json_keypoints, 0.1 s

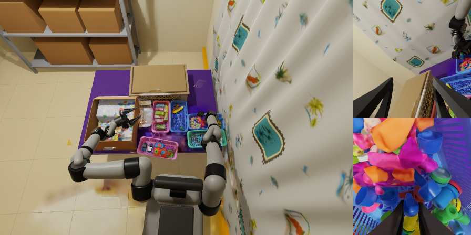R 565 -219 19, 10 -8 -99, 92 -38 13, 18. L 414 265 362, 55 -83 8, -54 -42 -73, 52. Camera -118 8 1329, 48 2 -88, 9 -100 2
{"right": {"points": [553.0, -208.9, 137.7, 547.9, -211.4, 16.3, 583.0, -225.9, 21.2]}, "left": {"points": [347.9, 364.4, 352.2, 394.6, 249.4, 335.4, 433.2, 279.8, 387.6]}}

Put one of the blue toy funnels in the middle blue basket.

{"right": {"points": [552.3, -208.8, 143.0, 549.7, -212.4, 21.9, 579.8, -224.8, 26.1]}, "left": {"points": [347.8, 364.5, 352.1, 394.3, 249.4, 335.0, 433.3, 280.1, 387.8]}}
